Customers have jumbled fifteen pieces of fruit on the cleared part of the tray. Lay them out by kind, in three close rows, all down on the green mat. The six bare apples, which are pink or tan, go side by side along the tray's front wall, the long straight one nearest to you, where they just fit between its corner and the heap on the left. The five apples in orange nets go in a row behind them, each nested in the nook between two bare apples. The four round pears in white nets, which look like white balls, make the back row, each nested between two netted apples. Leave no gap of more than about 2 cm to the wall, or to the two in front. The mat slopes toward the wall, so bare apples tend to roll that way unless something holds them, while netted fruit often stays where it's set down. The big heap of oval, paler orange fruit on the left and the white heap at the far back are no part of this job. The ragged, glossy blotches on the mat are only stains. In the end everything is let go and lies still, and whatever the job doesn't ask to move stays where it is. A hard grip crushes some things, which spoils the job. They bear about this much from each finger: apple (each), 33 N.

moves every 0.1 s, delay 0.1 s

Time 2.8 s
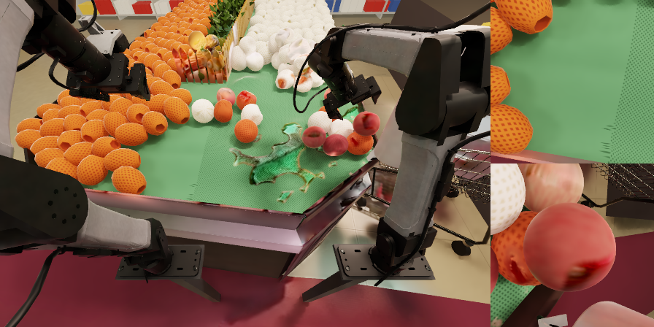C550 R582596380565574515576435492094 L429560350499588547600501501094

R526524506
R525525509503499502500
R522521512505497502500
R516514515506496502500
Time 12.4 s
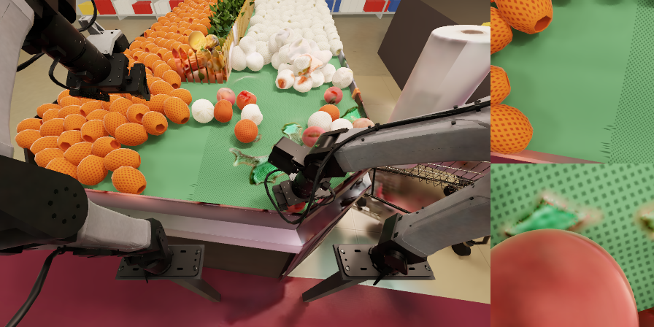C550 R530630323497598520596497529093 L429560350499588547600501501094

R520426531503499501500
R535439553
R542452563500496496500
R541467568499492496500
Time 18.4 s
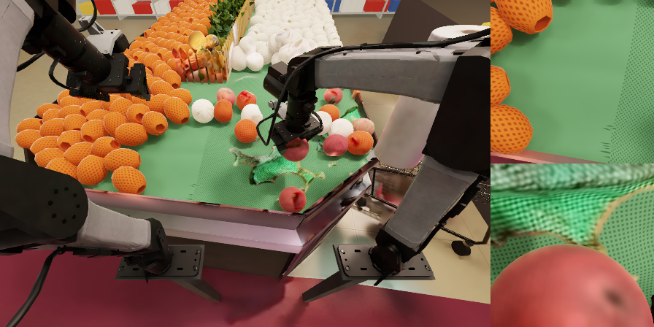C550 R527607352507599515589487544086 L429560350499588547600501501094

R456497440492502494500
R464507448492503493500
R473510455493504494500
R485506469495505495500
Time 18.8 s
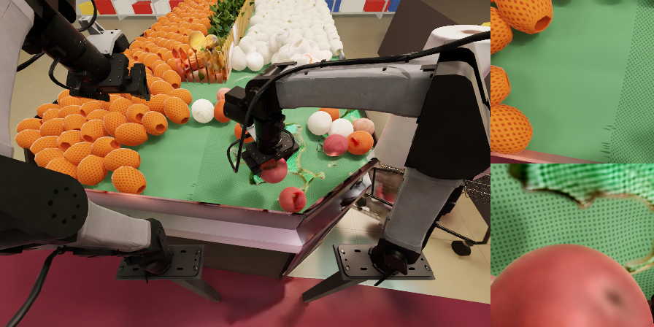C550 R511610335511599509586486549086 L429560350499588547600501501094

R493502480497505497500
R499496488499504498500
R502492492499503498500
R502491493
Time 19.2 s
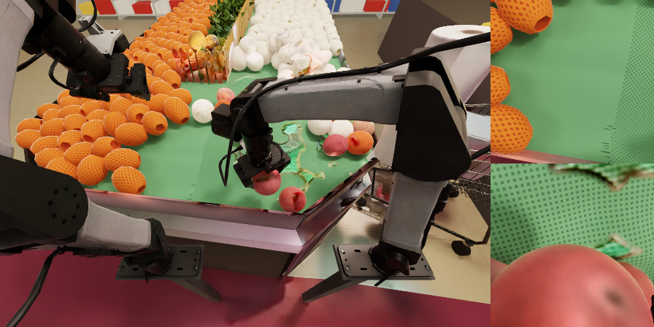C550 R507614330514599506587485546086 L429560350499588547600501501094

R502491493
R502491493
R502490493
R503491494
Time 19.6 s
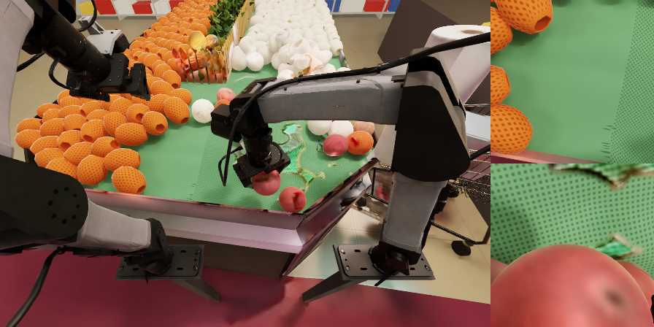C550 R507614329514599506588485545086 L429560350499588547600501501094

R504493495
R505496496
R504497498
R502498499
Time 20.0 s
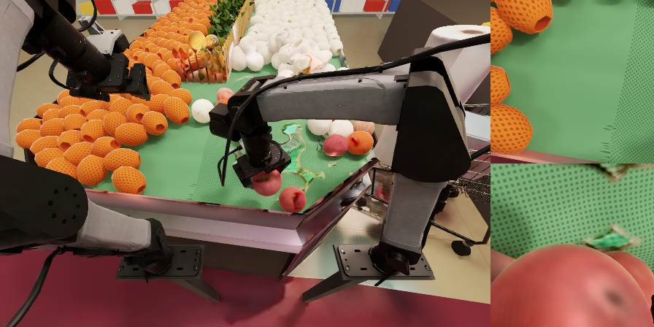C550 R508612328516599505588484545086 L429560350499588547600501501094

hold
R499498500
R499498500
R499498501
hold
R499498501
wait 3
R498507500
R498515500
R497528500
R497541500
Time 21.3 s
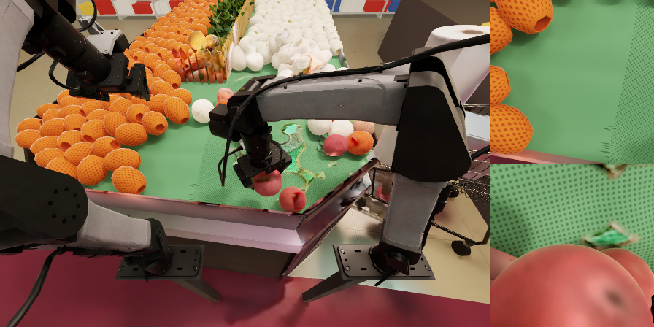C550 R508612328516599505588483545086 L429560350499588547600501501094

R497545500
R496545502
R494541503
R495538502
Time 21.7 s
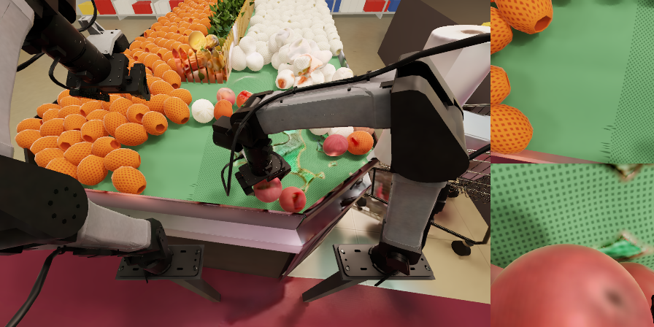C550 R508621327516599505587484546086 L429560350499588547600501501094

R497534501
R498531500
R499528500
R500527499
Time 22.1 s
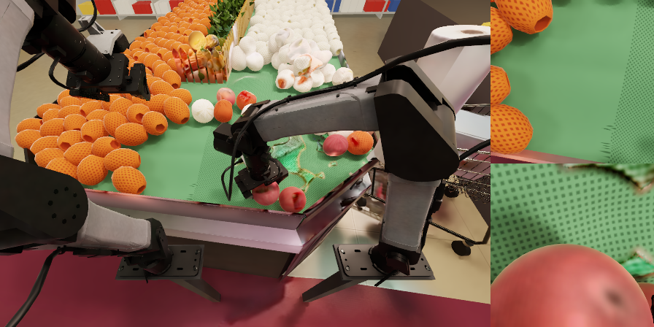C550 R507626328515599506588484545086 L429560350499588547600501501094

R501525499
R502523498
R502522498499500498514
R503521498499500498508
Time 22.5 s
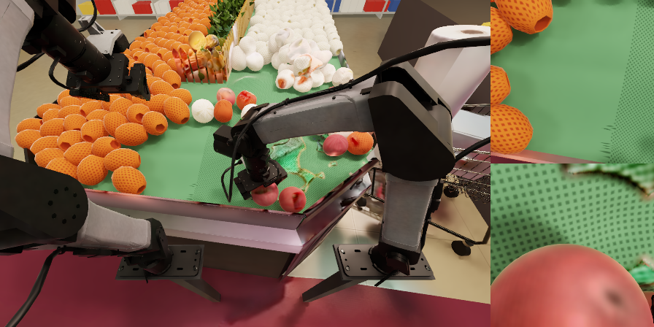C550 R507627328514599506588485545086 L429560350499588547600501501094

R503521497499500498506
R503521498
R503521498
R503518498
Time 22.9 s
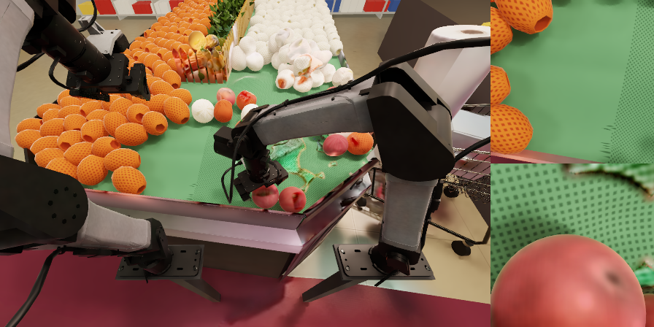C550 R507629328514599506588485545093 L429560350499588547600501501094

R501512499
R500505500
hold
hold
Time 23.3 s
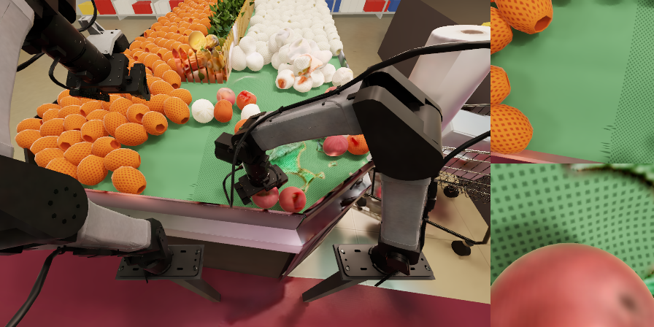C550 R507633328515599506588484546093 L429560350499588547600501501094

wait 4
R500492499
R498483499500500501500
R496464499501501501500
R495445498501502502500
R511430511504510503500
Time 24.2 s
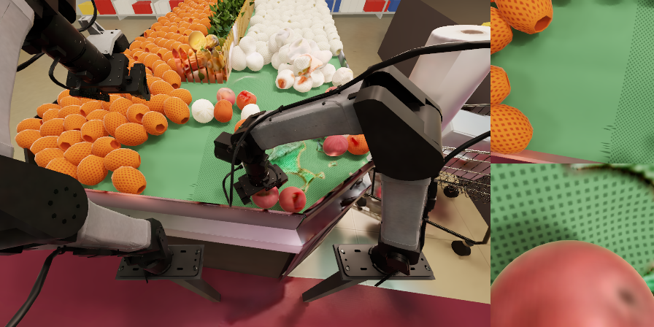C550 R507630328516599505588484545093 L429560350499588547600501501094

R534424522507519503500
R561432535509530501500
R577443548511538500500
R584458553513543499500
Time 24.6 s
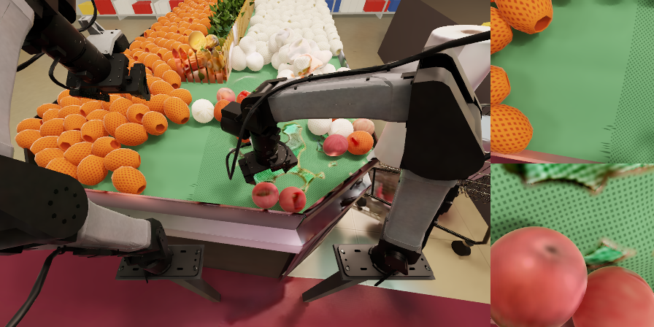C550 R511616333512599507594486532093 L429560350499588547600501501094

R585469552514545499500
R585477550514546498500
R585482549514546498500
R581487550515543498500
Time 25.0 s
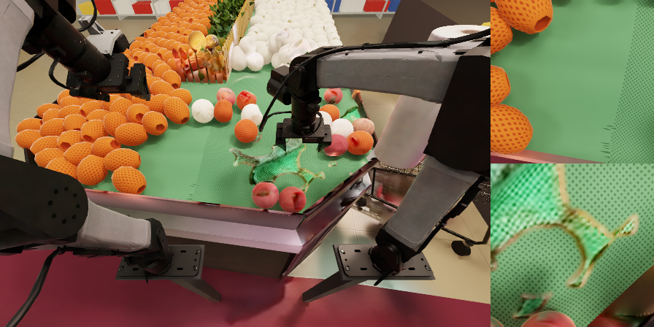C550 R539607353517598511596486477093 L429560350499588547600501501094

R578489553516540499500
R566494550515531499500
R556498548513524499500
R537501540510515499500
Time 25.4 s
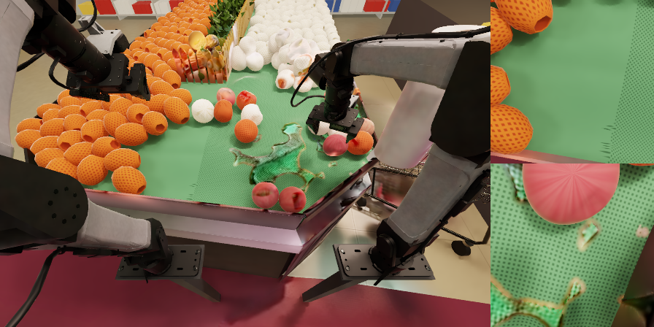C550 R563608366523597511579488439093 L429560350499588547600501501094

R524500533509510499500
R514495524509505498500
R509490519508503498500
R508488516508502498500
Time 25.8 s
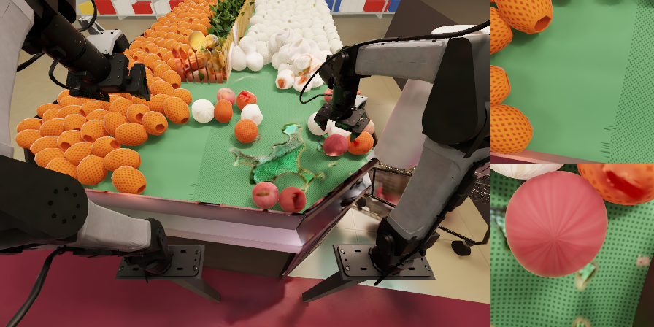C550 R569612371523597510572490432093 L429560350499588547600501501094

R508488514507502498500
R508488513506502498500
R508489512506502498500
R507489511505502498500
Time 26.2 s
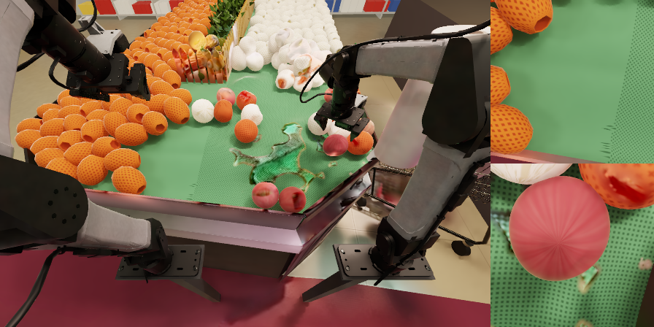C550 R569611372524596512572491431093 L429560350499588547600501501094

R505492508504501499500
R503495505
R501498502
hold
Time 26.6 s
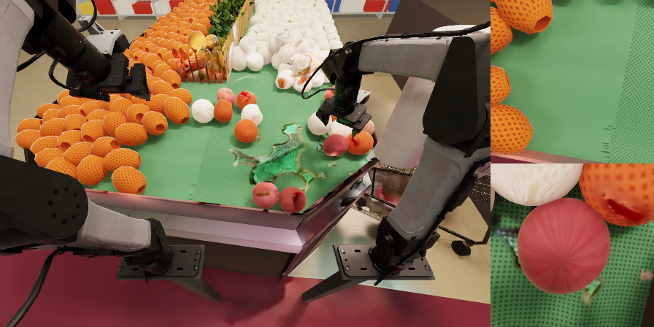C550 R571609375525596515571492430093 L429560350499588547600501501094

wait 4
R502507502501504501500
R504516504502508501500
R508530505503511502500
R510544504502512502500
